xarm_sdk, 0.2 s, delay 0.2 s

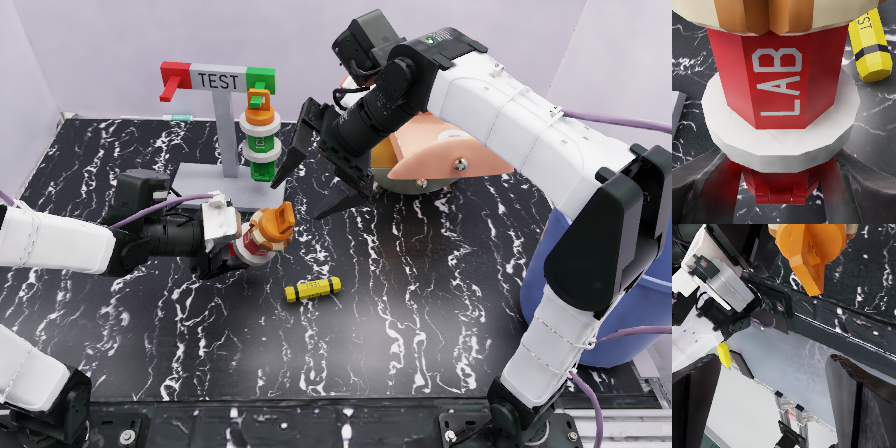R 229 -1 263, 10 60 -79, -9 -79 -61, 66. L 279 97 82, 29 -88 -37, -92 -15 -36, 46. Camera -254 -10 708, 69 -6 -72, -2 -100 6
right.set_servo_cartesian([228.7, -1.3, 263.1, -142.6, -1.5, -7.9])
right.set_gripper_position(638)
left.set_servo_cartesian([279.3, 97.3, 81.7, -135.7, -58.9, -120.5])
left.set_gripper_position(448)

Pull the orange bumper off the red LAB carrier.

right.set_servo_cartesian([220.2, 2.7, 236.6, -156.5, -20.6, 5.7])
left.set_servo_cartesian([267.0, 92.8, 84.6, -135.6, -60.0, -123.8])
left.set_gripper_position(0)
